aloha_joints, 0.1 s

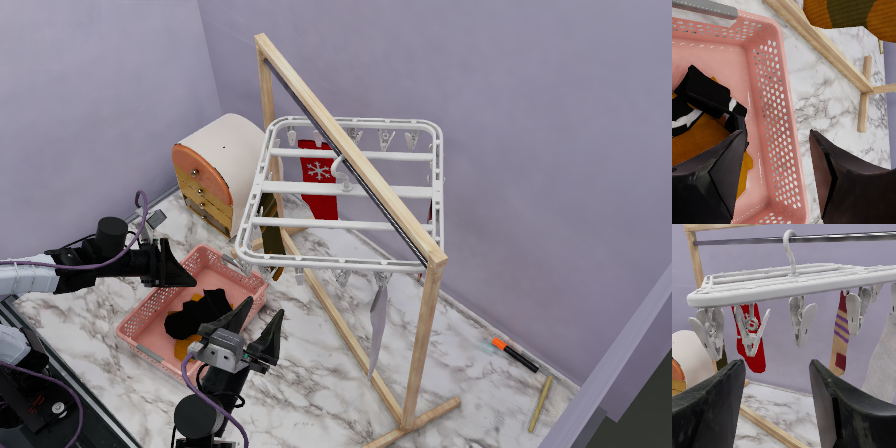R joints 37 47 51 23 18 -9, 277 -158 469, 86 29 42, 32 -95 0, 50. L joints -11 67 36 7 14 -43, 341 175 170, 82 -40 -41, -1 -73 69, 52. Camera -86 -638 1371, 48 43 -76, 67 -74 0
[-0.195, 1.175, 0.626, 0.122, 0.249, -0.749, 0.58, 0.654, 0.821, 0.889, 0.394, 0.306, -0.157, 0.56]

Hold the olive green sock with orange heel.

[-0.271, 1.147, 0.552, 0.288, 0.145, -0.592, 0.68, 0.654, 0.821, 0.889, 0.394, 0.305, -0.157, 0.56]
